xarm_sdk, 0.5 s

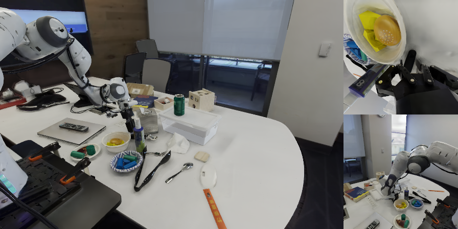R 613 49 21, -14 -39 -91, 77 53 -35, 50. Camera -72 -651 614, 76 48 -43, 53 -85 -2
arm.set_servo_cartesian([612.6, 48.5, 21.4, -159.1, 13.1, 129.4])
arm.set_gripper_position(489)

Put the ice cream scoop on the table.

arm.set_servo_cartesian([613.0, 47.2, 22.3, -159.1, 13.1, 129.7])
arm.set_gripper_position(69)
